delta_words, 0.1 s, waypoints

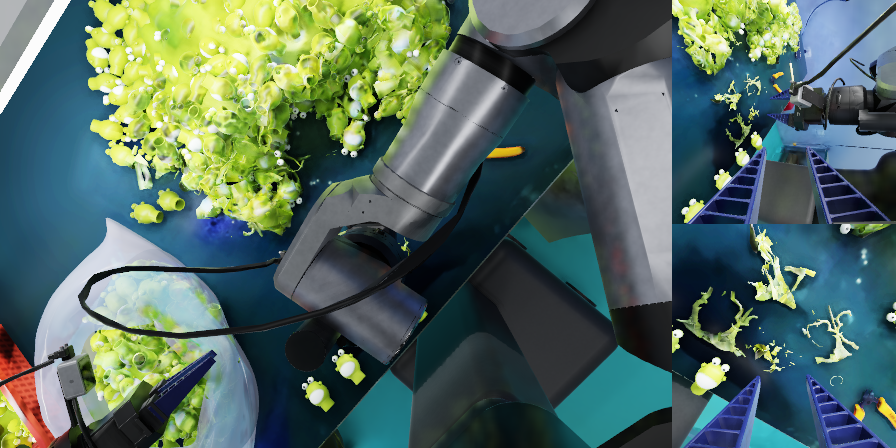R -63 693 -84, -4 100 1, -6 -1 100, 47. L -266 545 -213, 65 38 66, 39 -91 14, 41. Camera 763, -19 98 -8, 98 19 0

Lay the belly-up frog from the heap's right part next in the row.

R left 30 down 3 away 97 tipaway 4 ccw 41 tipleft 2 close 7 L right 1 near 1 tipaway 0 close 1
